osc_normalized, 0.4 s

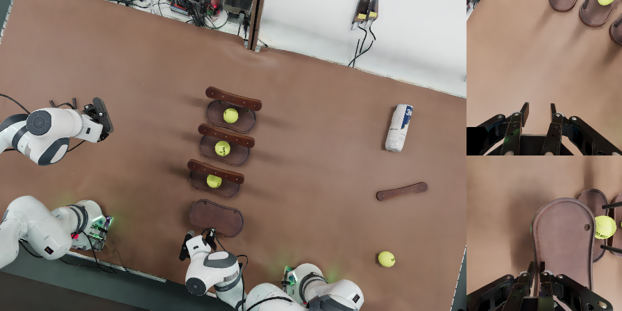R 99 -54 112, 32 0 -95, 95 -1 32, 10. L 416 454 275, 19 -6 -98, -81 -58 -12, 37. Camera 367 -64 1436, 6 1 -100, 28 -96 1

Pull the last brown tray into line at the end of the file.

[-0.049, 0.103, -0.327, 0.001, 0.000, 0.013, 1.00, 0.016, 0.605, -0.169, -0.057, 0.128, 0.799, 0.14]
